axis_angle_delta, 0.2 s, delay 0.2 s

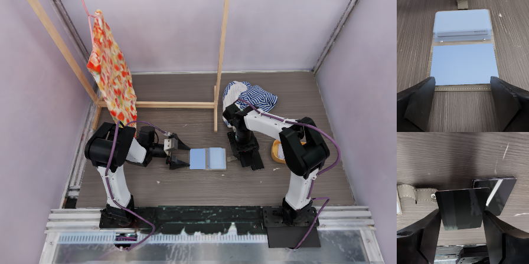R 249 -159 39, 3 -12 -99, 22 -97 12, 53. L 250 82 30, -1 -98 -19, -100 1 -2, 71. Camera -169 20 968, 50 1 -87, -1 -100 -2

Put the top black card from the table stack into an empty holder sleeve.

right position: 0.1 6.4 1.5; rotation: -0.02 0.04 -1.00 7.1; gripper: 4.1
left position: -0.2 0.0 -0.4; rotation: 0.43 0.80 0.42 1.1; gripper: 7.0
